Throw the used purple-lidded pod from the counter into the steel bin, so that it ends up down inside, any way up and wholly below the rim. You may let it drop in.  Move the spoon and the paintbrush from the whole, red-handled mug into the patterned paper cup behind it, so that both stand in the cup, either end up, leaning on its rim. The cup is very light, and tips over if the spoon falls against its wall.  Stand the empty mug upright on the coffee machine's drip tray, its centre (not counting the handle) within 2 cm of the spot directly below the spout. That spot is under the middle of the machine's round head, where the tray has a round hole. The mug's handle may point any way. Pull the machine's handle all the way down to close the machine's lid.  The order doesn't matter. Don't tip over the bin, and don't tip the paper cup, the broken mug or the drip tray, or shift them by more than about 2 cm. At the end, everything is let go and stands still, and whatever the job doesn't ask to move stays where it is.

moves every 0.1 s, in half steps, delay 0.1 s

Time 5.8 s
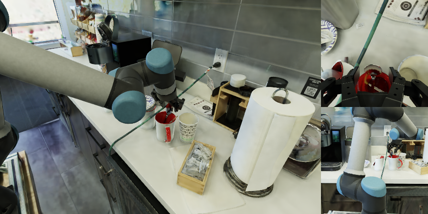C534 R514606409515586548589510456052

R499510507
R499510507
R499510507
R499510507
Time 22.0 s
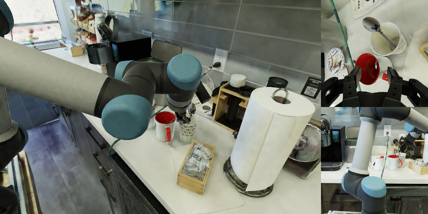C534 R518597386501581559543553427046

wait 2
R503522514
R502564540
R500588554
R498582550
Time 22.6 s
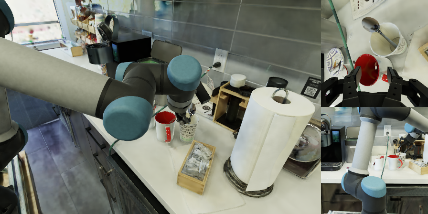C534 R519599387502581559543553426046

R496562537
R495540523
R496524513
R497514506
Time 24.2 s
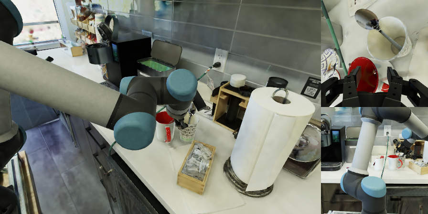C534 R518608392501581559542553427046

hold
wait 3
R499502501500500500460
R499502501500500500460
R499502501500500500460
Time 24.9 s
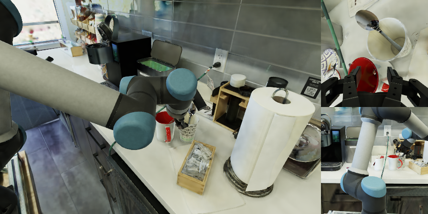C534 R518608392502581559543553427046

hold
R499500501500500500464
R499500501500500500478
R500500500500500500492
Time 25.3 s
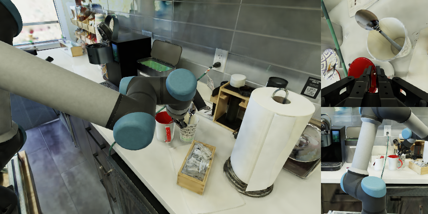C534 R518608392502581559543553427007

R500500500500500500493
R500500500500500500495
R500500500500500500495
R500500500500500500495
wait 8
R514460502493496490495
R543368504478490471495
R561270507464484453495
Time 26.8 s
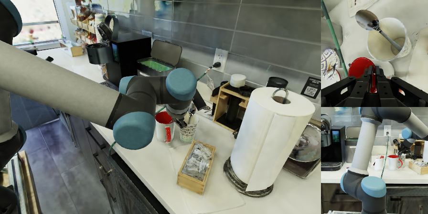C534 R519606392503582558544551426005

R554286506467486456495
R546284507468488457495
R526348505478492471495
R514400502486496482495
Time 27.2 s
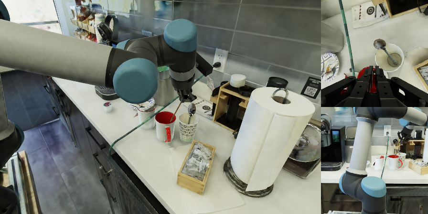C534 R525583393514587547555533423005

R507442501493498490495
R504470501497498494495
R503484500
R501490501
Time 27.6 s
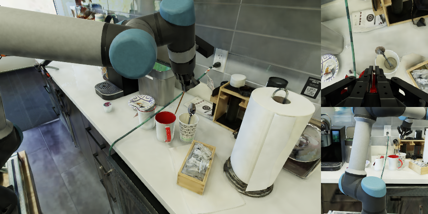C534 R527574393518588544558526423005

R501494501
hold
hold
hold
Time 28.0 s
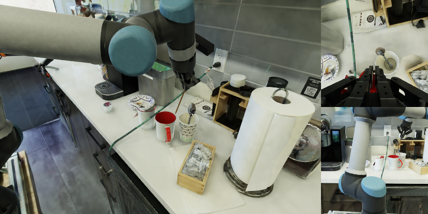C534 R527573393519588544558526423005

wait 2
R511502497
R522502493
R527504492
R535506489
R542506487
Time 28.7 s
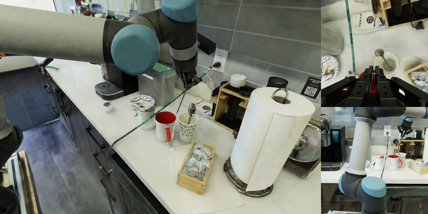C534 R529573393519588544559525423005

R539508487
R542508487
R543508485
R539508487
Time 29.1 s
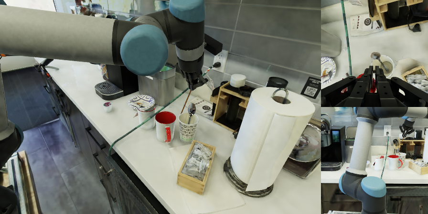C534 R533573392519588544559525423005

R542508487
R545508487
R542508487
R543512485
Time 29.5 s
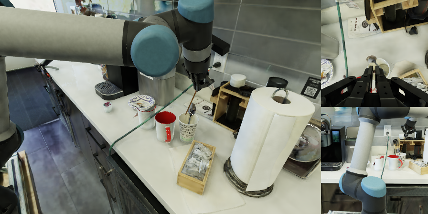C534 R538573391519588544559525423005

R543516485
R539518487
R535526489
R534532490
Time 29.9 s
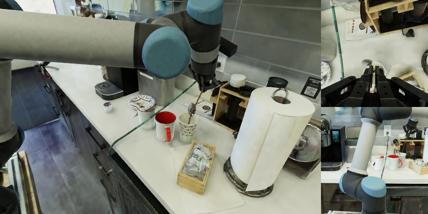C534 R542573390519588544559525423005

R528532490
R522540493
R518544495
R513542498
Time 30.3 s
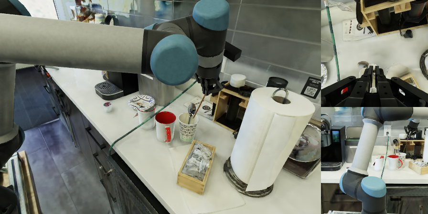C534 R545577389519588544559525423005

R507548498
R503552500
R500548500
R496552502
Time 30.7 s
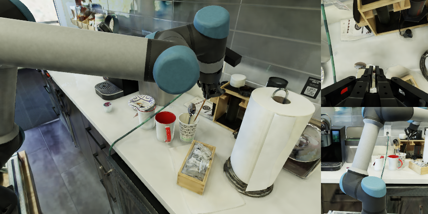C534 R546581389519588544559525423005

R494554503
R494550503
R494552503
R493552505
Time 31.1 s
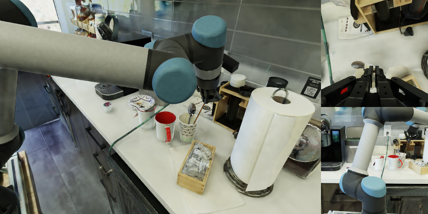C534 R545586389519588544559525423005

R493550505
R493548505
R494546503
R494546503
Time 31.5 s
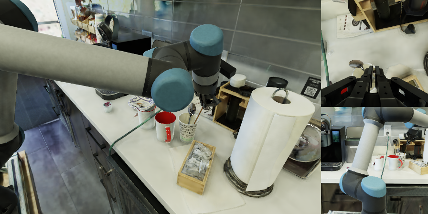C534 R545590390519588544559525423005

R494542503
R494540503
R494538503
R496536502
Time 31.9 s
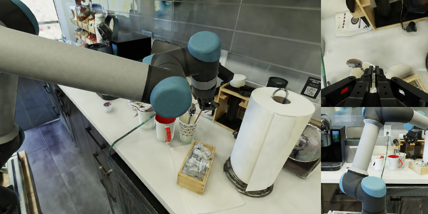C534 R544594390519588544559525423005

R496534502
R497532503
R497530503
R497526503
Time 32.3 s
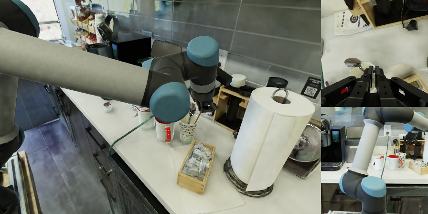C534 R544596390519588544559525423005

R497526500
R497524500
R497524500
R497522500
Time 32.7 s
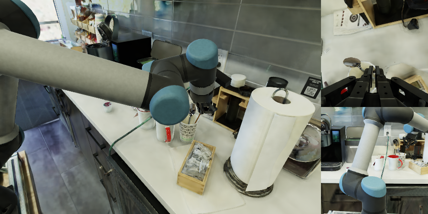C534 R544598391519588544559525423005

R497522500
R497522500
R497522500
R497522500
